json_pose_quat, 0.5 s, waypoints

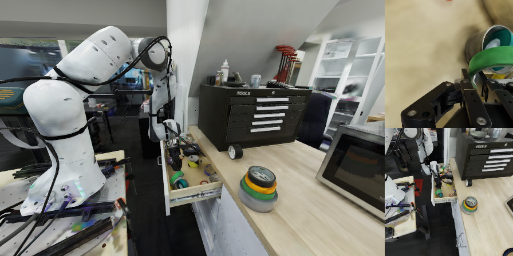R 417 67 -100, -1 -53 -85, -67 -63 40, 11. Camera 177 -538 457, 44 82 -36, 89 -46 3
{"arm": {"position": [0.417, 0.067, -0.100], "rotation": [0.259, 0.898, -0.343, 0.096], "gripper": 0.011}}

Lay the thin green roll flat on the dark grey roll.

{"arm": {"position": [0.458, 0.046, 0.046], "rotation": [0.187, 0.884, -0.424, 0.057], "gripper": 0.000}}
